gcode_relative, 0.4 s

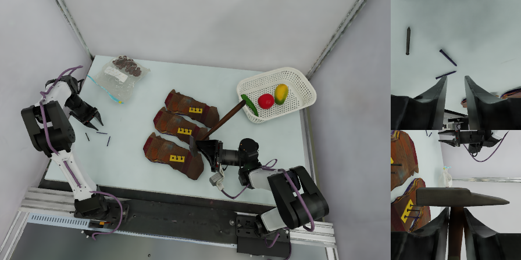R 253 -37 163, 2 100 -8, 2 8 100, 20. L 350 422 52, -2 -12 -99, 87 -50 4, 25. Camera -91 -43 955, 46 3 -89, 10 -99 2

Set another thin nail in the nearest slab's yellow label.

T1 G91 G1 X0.0 Y0.0 Z0.0 A0.0 B0.0 C0.0 S0.0
T2 G91 G1 X-3.5 Y5.7 Z-17.6 A-1.0 B2.1 C0.8 S25.5
